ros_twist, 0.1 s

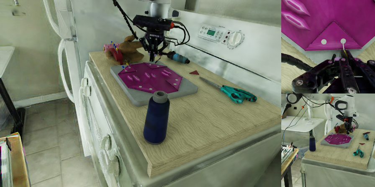R 674 147 105, 0 4 -100, -52 85 3, 6. Camera 217 -372 348, 52 67 -53, 81 -59 5

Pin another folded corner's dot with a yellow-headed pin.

twist: {linear: {x: 0.000, y: 0.000, z: 0.000}, angular: {x: 0.00, y: 0.00, z: 0.00}}
gripper: {position: 0.000}
